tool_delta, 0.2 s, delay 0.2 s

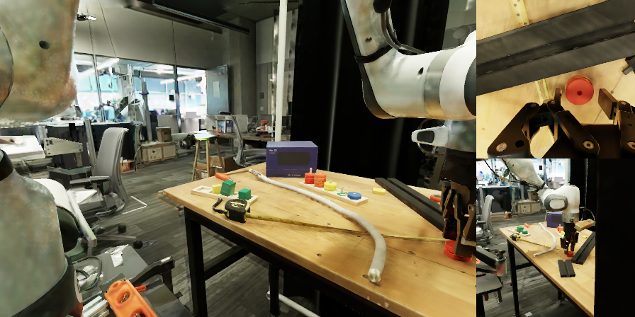R 384 241 378, 0 100 0, -42 0 -91, 48. Camera 267, 0 21 98, 100 2 0

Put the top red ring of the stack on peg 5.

R503500501500500501499
